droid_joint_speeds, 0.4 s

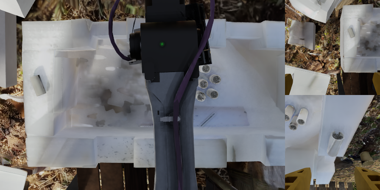R joints 2 136 130 -78 23 -98, 485 -193 189, 11 -38 -92, 98 17 4, 47. L joints 14 77 98 -83 5 12, 275 200 389, 48 2 -88, 1 -100 -1, 93. Camera 442 -113 869, -10 3 -99, 0 -100 -3

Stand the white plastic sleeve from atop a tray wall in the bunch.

[0.00, 0.10, 0.10, -0.01, -0.01, 0.01, 0.49, 0.00, 0.00, 0.00, 0.00, 0.00, 0.00, 0.00]
